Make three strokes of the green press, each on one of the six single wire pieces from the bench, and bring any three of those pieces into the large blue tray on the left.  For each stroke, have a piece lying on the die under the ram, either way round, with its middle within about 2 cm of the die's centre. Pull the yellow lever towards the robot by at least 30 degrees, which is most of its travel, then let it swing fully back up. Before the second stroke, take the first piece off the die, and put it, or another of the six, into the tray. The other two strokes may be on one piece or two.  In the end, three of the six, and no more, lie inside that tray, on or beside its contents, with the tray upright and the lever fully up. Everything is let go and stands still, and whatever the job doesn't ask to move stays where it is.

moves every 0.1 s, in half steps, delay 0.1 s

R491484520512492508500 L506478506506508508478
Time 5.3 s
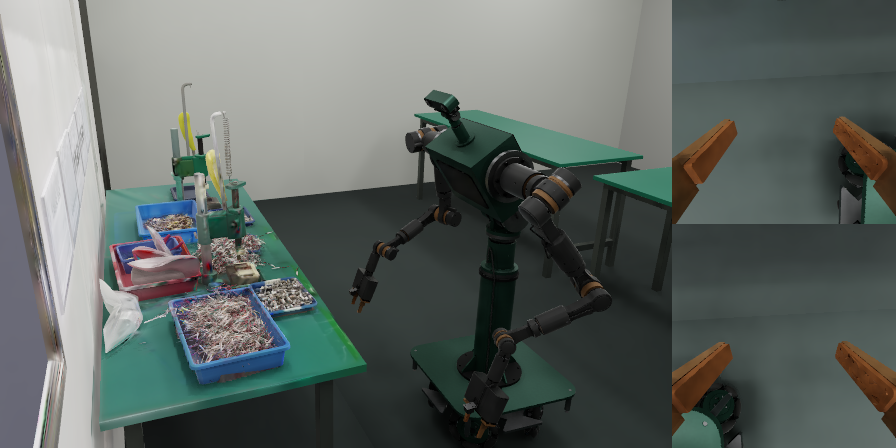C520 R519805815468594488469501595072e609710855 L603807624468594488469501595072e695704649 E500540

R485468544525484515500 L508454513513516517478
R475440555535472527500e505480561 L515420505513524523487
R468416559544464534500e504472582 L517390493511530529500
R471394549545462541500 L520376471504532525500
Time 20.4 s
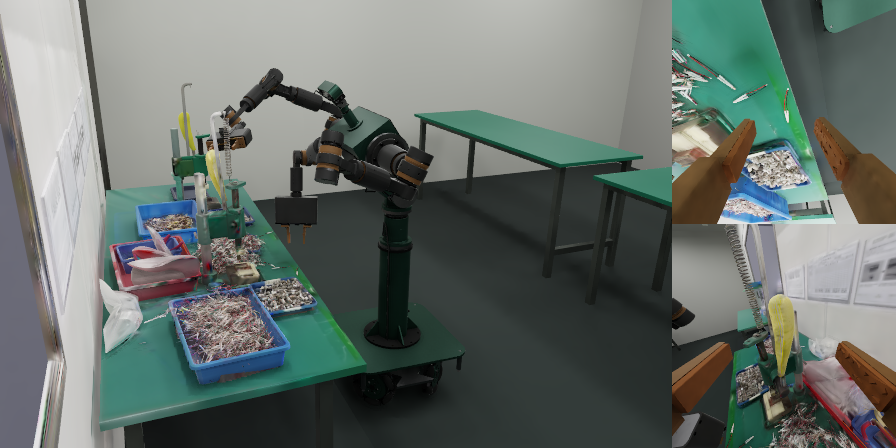C520 R402613733494507400401515507072e432571868 L464692718498599483600501498037e494596663 E500540

L502588488499518497490
L504574489501512498500
L504556489
L503528492
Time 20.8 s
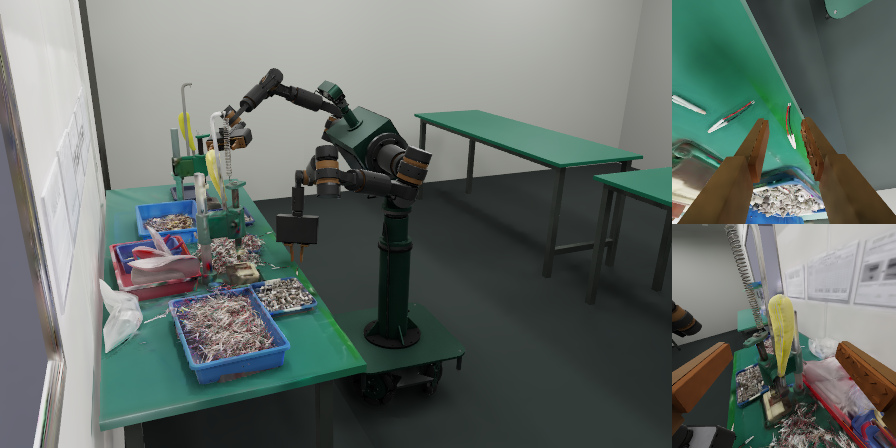C520 R402613733494507400401515507072e432571868 L464706715497598483599501488023e492605662 E500540

L503506497
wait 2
L500502500
L500504500
hold
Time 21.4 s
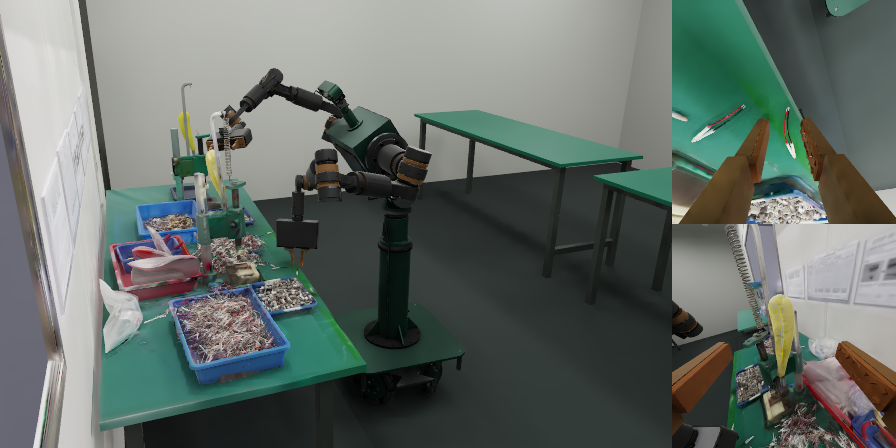C520 R402613733494507400401515507072e432571868 L465710714497598483599501488022e492608661 E500540

L500502500
L500504500
hold
L500504500
L500506500
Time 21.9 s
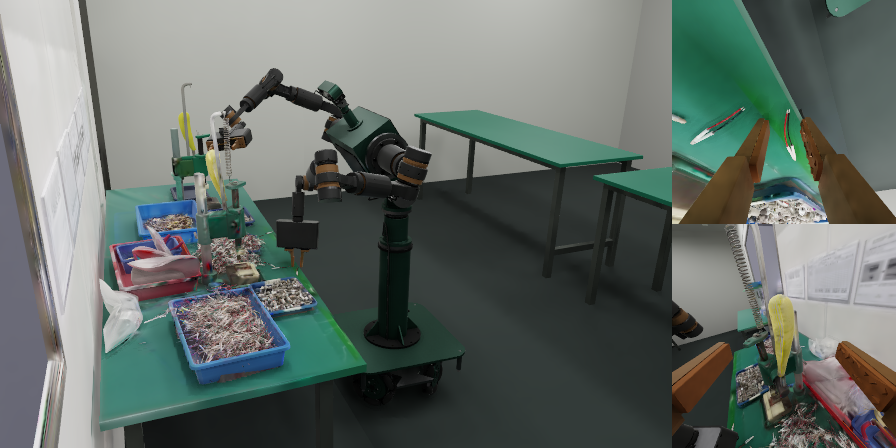C520 R402613733494507400401515507072e432571868 L465711714497599483599501488022e492608661 E500540

hold
hold
L500504500
hold
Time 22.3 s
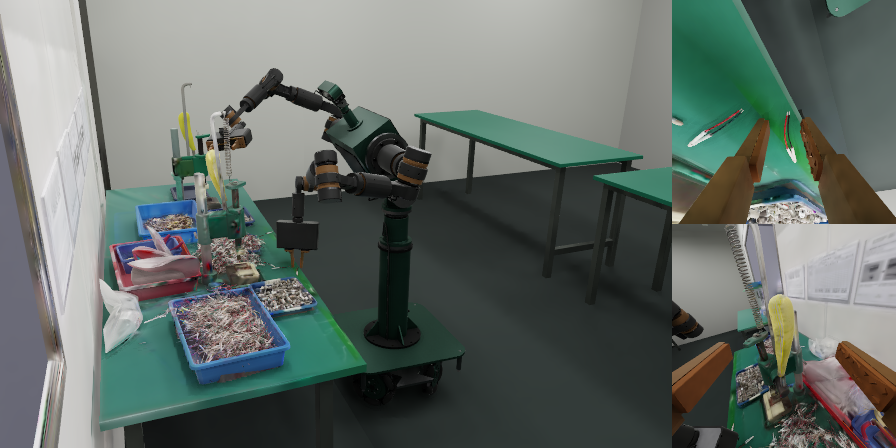C520 R402613733494507400401515507072e432571868 L465712714497599483599501488022e492608661 E500540

L500504500
L500504500
hold
L500504500
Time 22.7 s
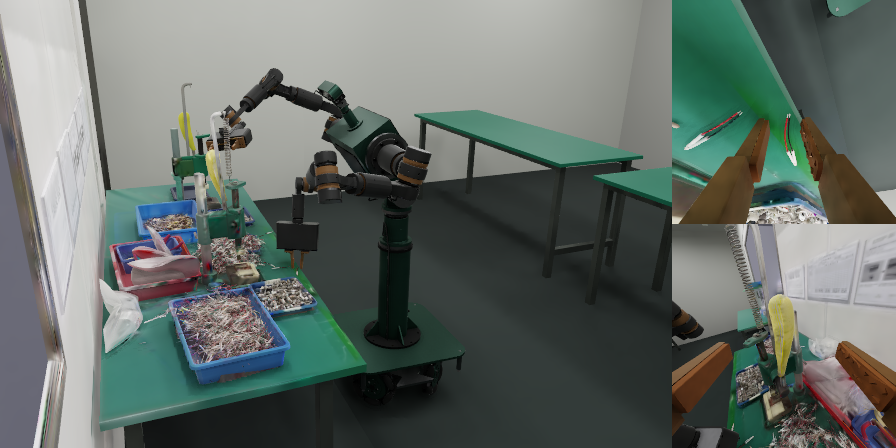C520 R402613733494507400401515507072e432571868 L465712714497599483599501488022e491609661 E500540

L500506500
L500500500
hold
hold
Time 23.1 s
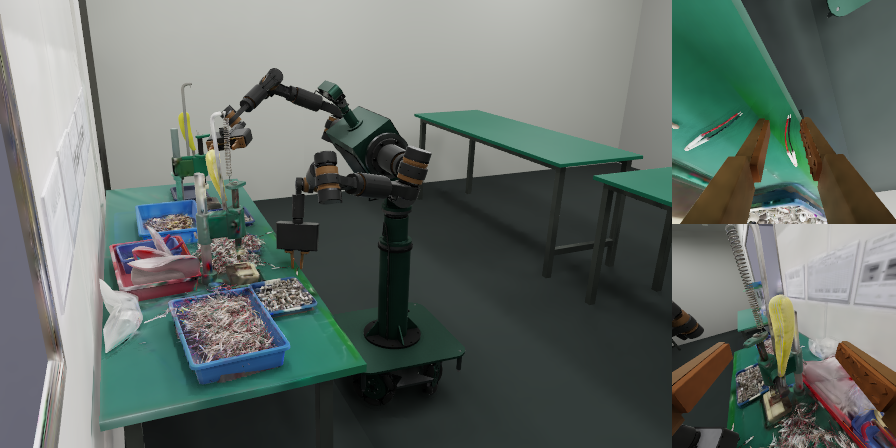C520 R402612733494507400401515507072e432571868 L465712714497598483599501488022e491609661 E500540

hold
L500502500500500500479
L500502500500500500479
L500502500500500500488
L500500500
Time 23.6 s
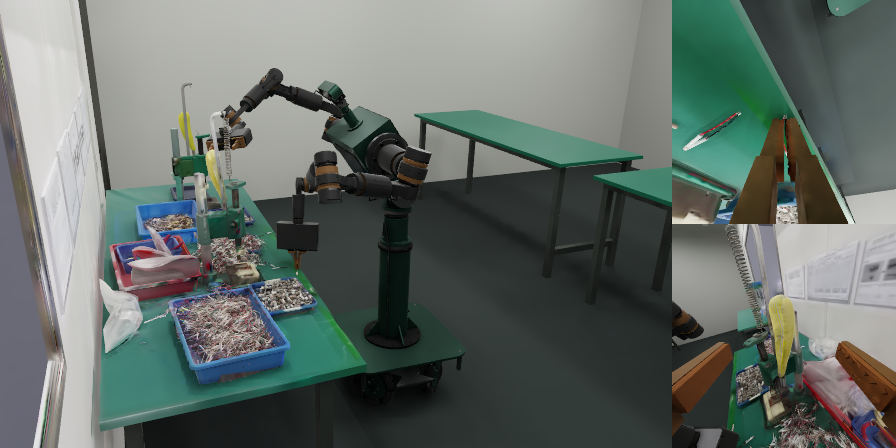C520 R402612733494507400401515507072e432571868 L465712714497598483599501488001e492609661 E500540

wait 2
L500474500
L500448500
L480442485500540500500
L465442467500578500500
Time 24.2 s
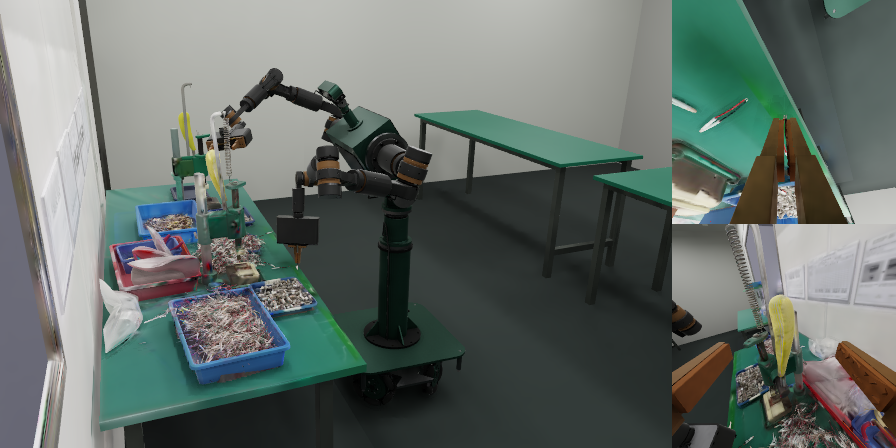C520 R402612733494507400401515507072e432571868 L465707714498598483599500488001e493605661 E500540

L460460461500586500500
L459478459500590500500
L458484456502592501500
L453484457502592501500
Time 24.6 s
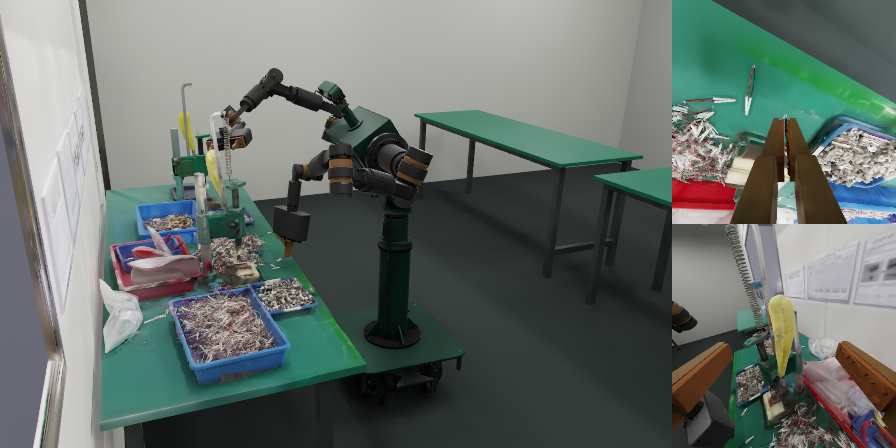C520 R402612733494507400401515507072e432571868 L456698706487599489563500422001e502602652 E500540

L441490457499572502500
L430496457499552502500
L437502468500528500500
L446508478
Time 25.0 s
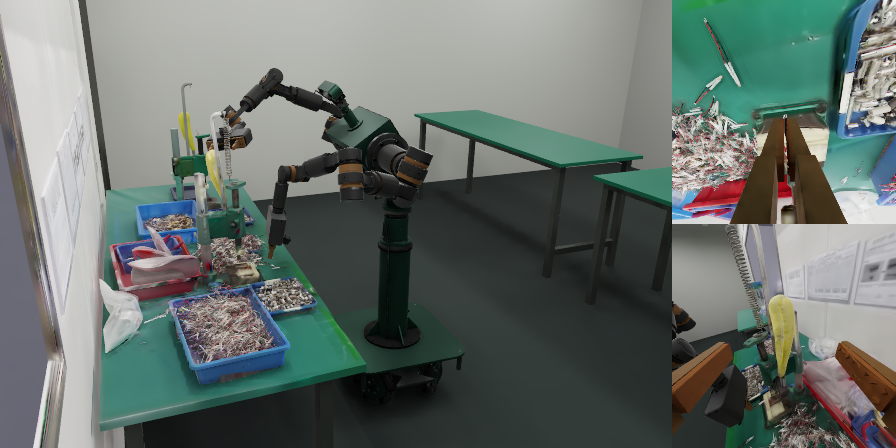C520 R402612733494507400401515507072e432571868 L442695697482598497518500402001e508603647 E500540

L472506490
L494502498
hold
hold
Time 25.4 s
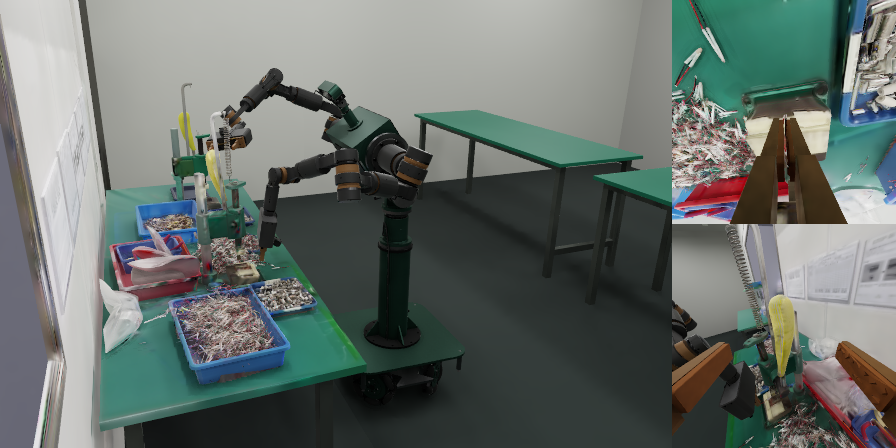C520 R402612733494507400401515507072e432571868 L437696694482598497517500401001e506604648 E500540

R499504478 L490502499
R500506456 L477504499
R503506429 L475504498500498500500
R503508410 L475504498499498502500
R503508417499498502500 L478502497498500506500
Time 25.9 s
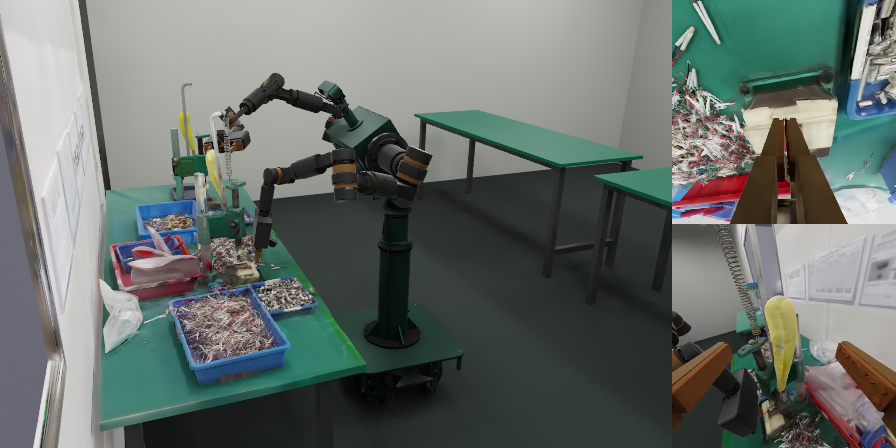C520 R402613721494507400401515507072e434576858 L432696694482598497518500402001e504604650 E500540

R506508426 L483502494497500508500
R503504434 L487504496499500508500
R500502439 L487504496499500508500
R499502447 L493504496
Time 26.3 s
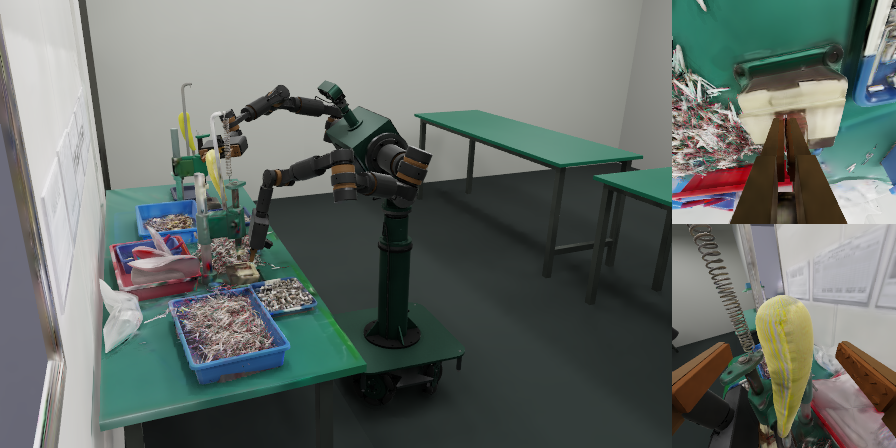C520 R402614706494507400401515507072e440585843 L428697694476597496517500401001e503605650 E500540

R499502453 L499506497
R500502475500500500488 L498504499499500502526
R500502494500500500488 L500502500499500502526
R501502498500500500494 L502502501500500500518
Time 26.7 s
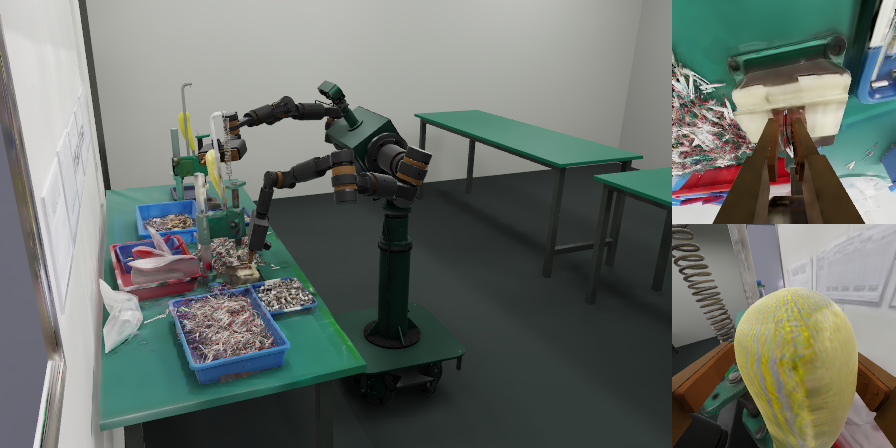C520 R403615698495507400401515506066e445594834 L427697693474596495517500401008e503606650 E500540

L500502500501500498506
hold
hold
hold
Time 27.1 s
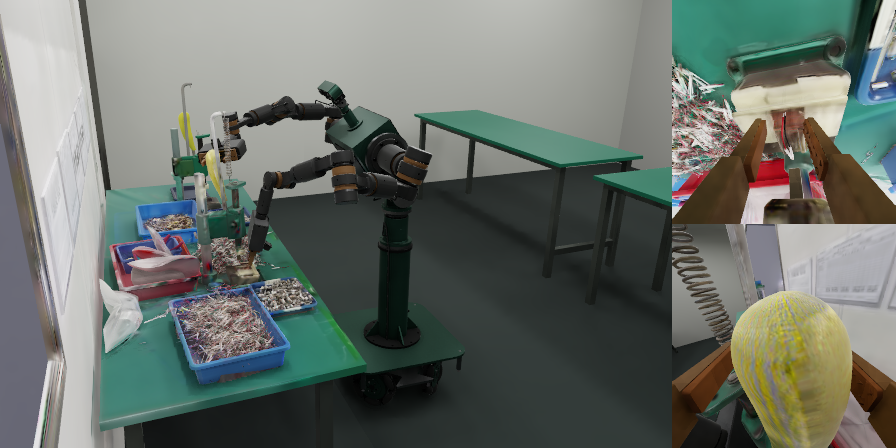C520 R402615698495507400401515506061e445594834 L427698693474597496517500402026e503606650 E500540

hold
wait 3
R506498502498500506500
R511496504496500511500
R528498511494500519500
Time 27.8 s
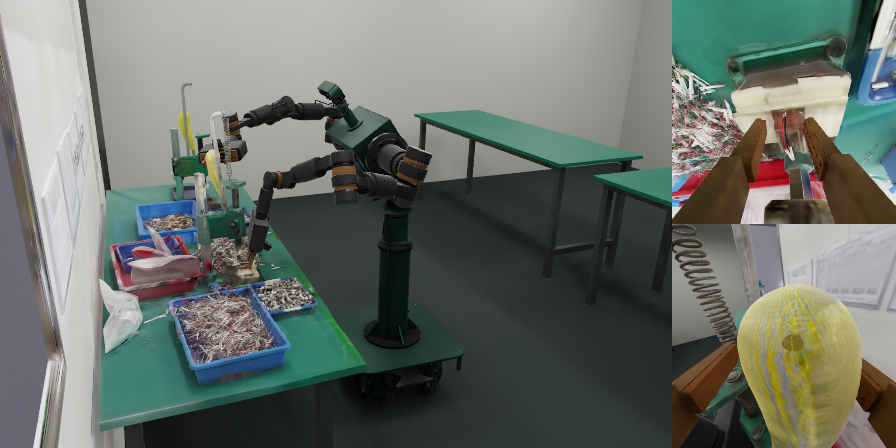C520 R403615698494506400401511506061e444593835 L427698693474597496517500402026e503606650 E500540

R543494517489500526500
R554498522488498530500
R535502514492500518500
R539502515490500522500
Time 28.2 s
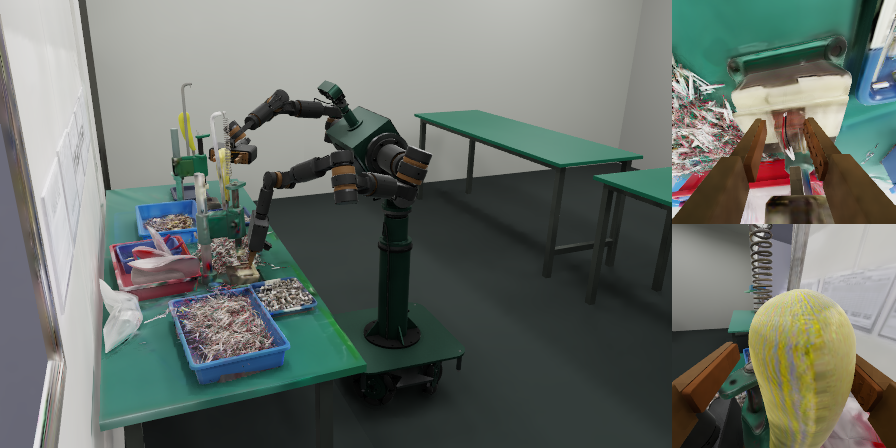C520 R411614702494497400400492506061e439589842 L427698693474597496517500402026e503606650 E500540

R562510523487500538500
R571520526486500542500
R558522522489500534500
R547524516490500528500
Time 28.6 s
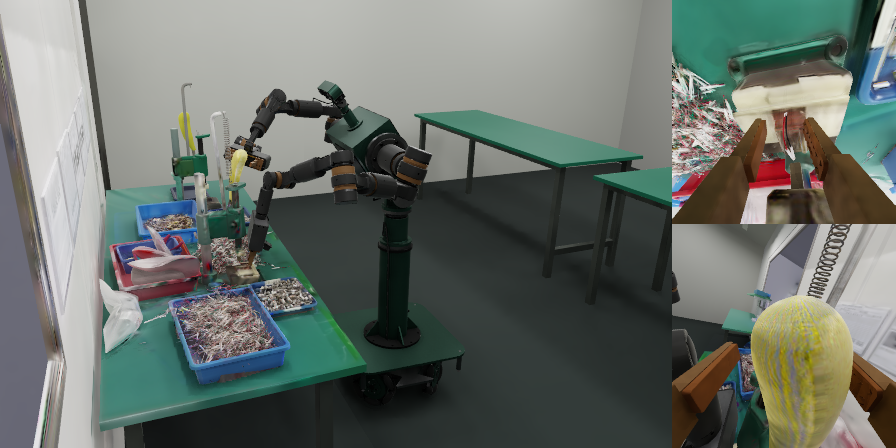C520 R424616706496486401406466508061e436589845 L427698693474597496517500401026e503606650 E500540

R534520511493500521500
R525516508496500513500
R516510503497500509500
R510506501498498506500
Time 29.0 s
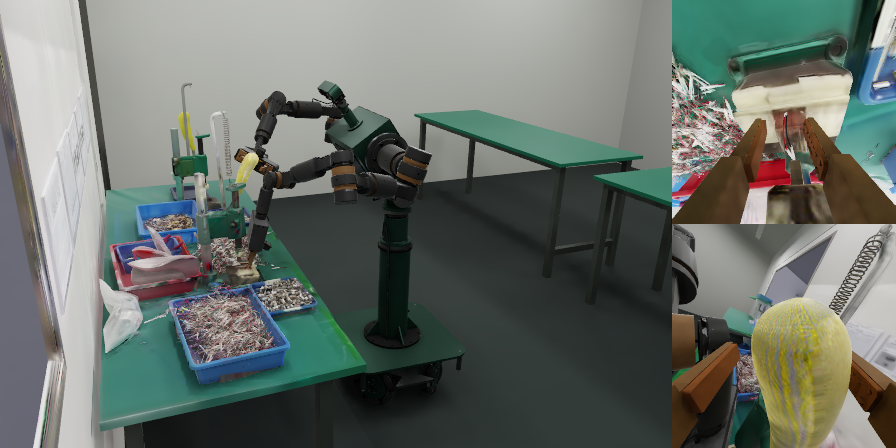C520 R430619709499480402412453511061e436590844 L427698693474597496517500401026e503606650 E500540

R506504502
hold
hold
hold
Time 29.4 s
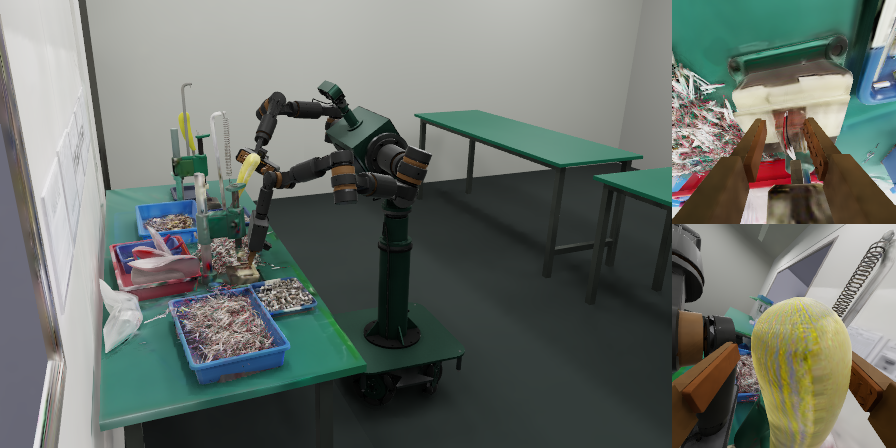C520 R431619709500479402413452511061e436591844 L427698693474597496517500401026e503606650 E500540

R494498494504500495500
R487494489506502487500
R471486486507502479500
R459480484509500473500
R445478482511500466500
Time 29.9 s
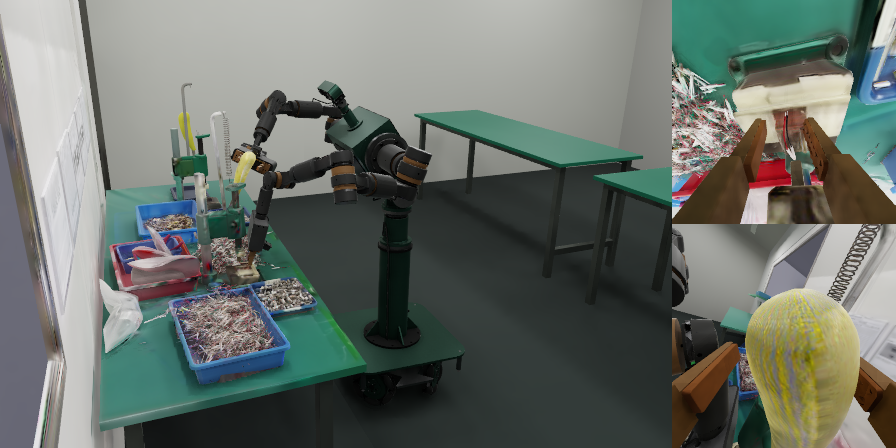C520 R427618707497485401408462509061e436590844 L427698693474597496517500401026e503606650 E500540

R434478476513500460500
R430482475514500458500
R432486475513500460500
R459490484507502479500
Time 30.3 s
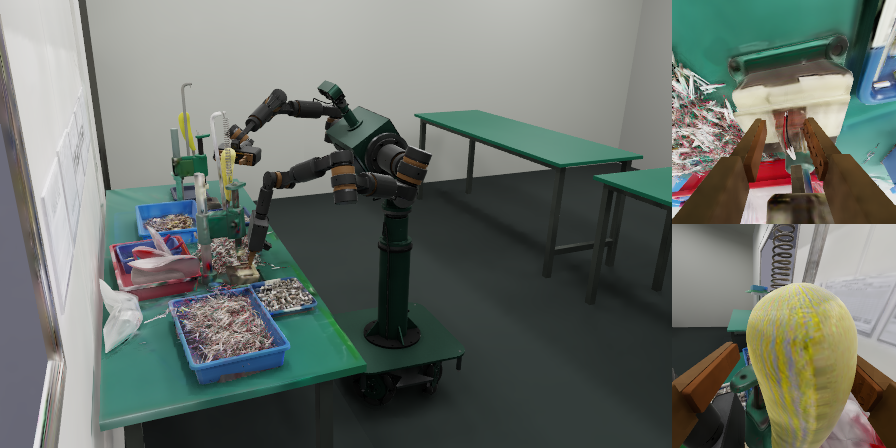C520 R414615703494496400401488506061e437589844 L427698693474597496517500401026e503606650 E500540

R465498486506500481500
R451504482510500470500
R459502484510502478500
R477504488504500487500
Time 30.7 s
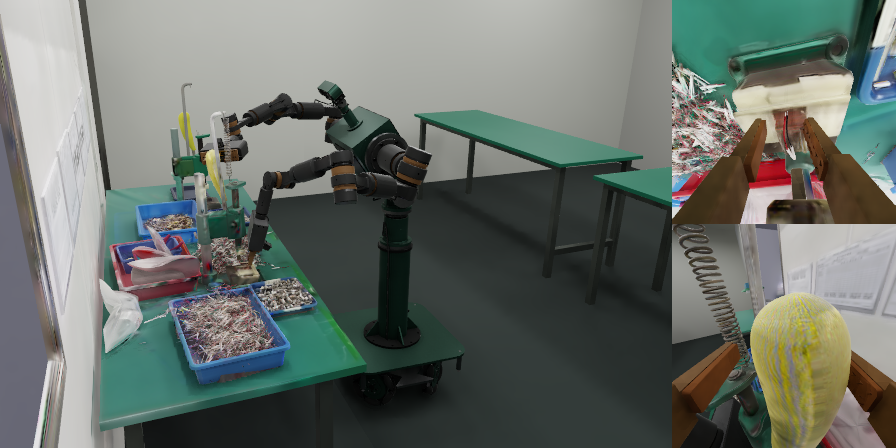C520 R402615699493505400401511507061e443592837 L427698693474597496517500401026e503606650 E500540

R489502494
hold
hold
hold
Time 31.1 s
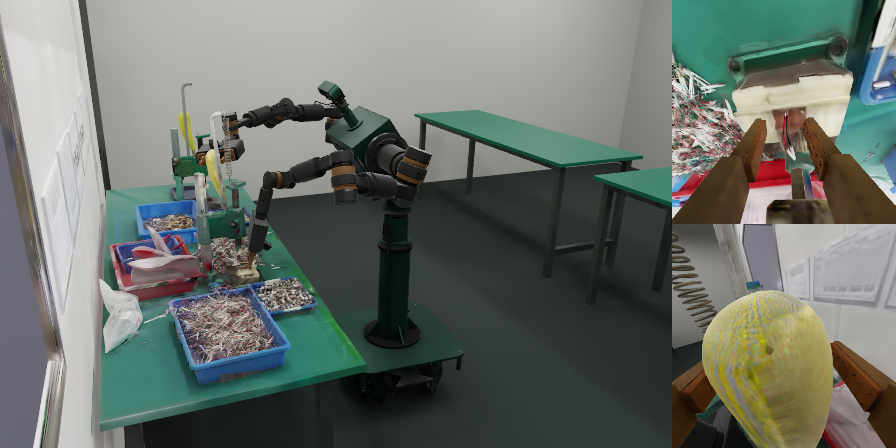C520 R401615698494507400401515507061e445595834 L427698693474597496517500401026e503606650 E500540

hold
L504500499500500500487
L506500500500500500487
L506500500500500500492
hold
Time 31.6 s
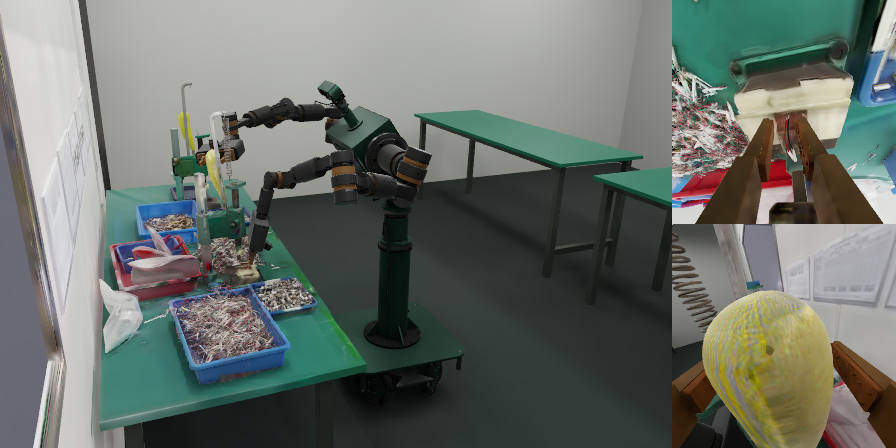C520 R401615698494507400401515507061e445595834 L428698694475597496517500401015e503606650 E500540

L502504501
L500508500
L501506498
L503504499
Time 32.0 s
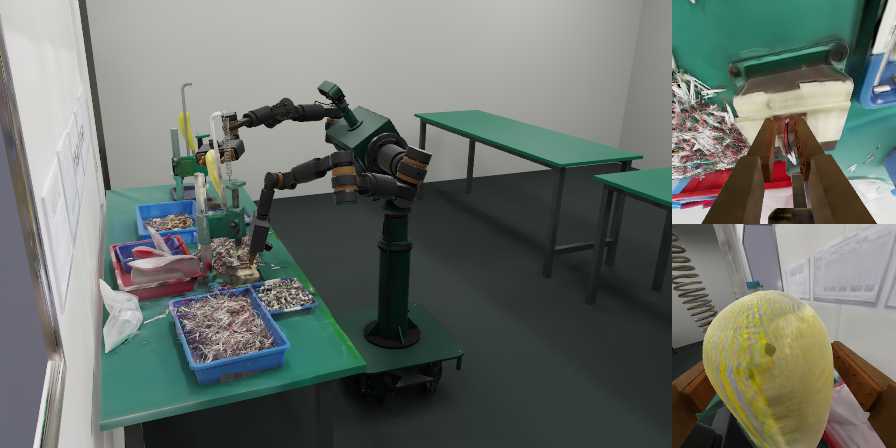C520 R401615698494507400401515507061e445595834 L428699694474597496517500401013e503606649 E500540

L500502500500500500487
L500502500500500500487
hold
hold
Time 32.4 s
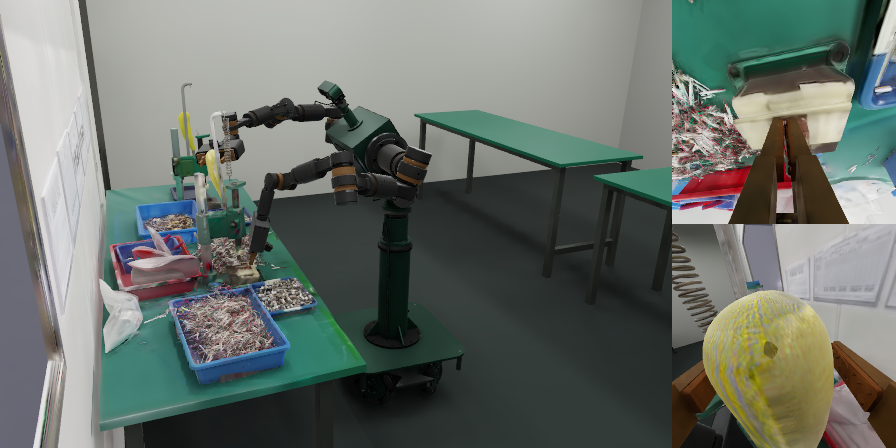C520 R401615698494507400401515507061e445595834 L428699694474597496517500401002e503606649 E500540

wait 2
L508492503
L513482504499500502499
L535480510
L556482515
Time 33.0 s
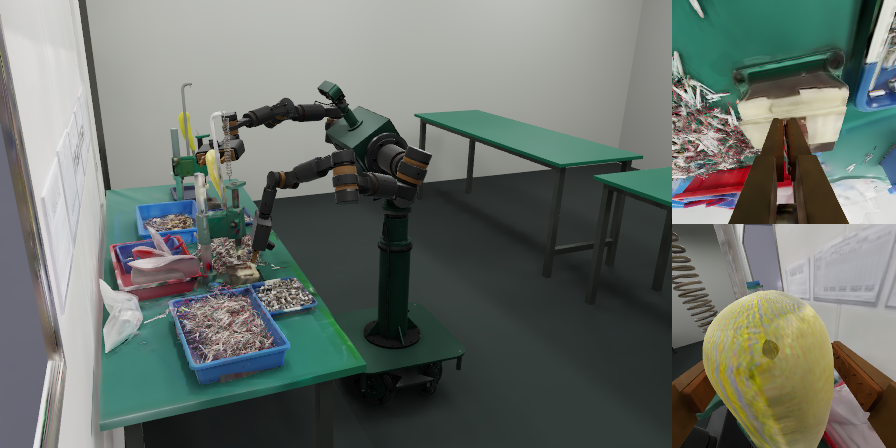C520 R401615698494507400401515507061e445595834 L431697694474597495517500401002e505605649 E500540

L555480512
L546474507
L523484501
L503496499
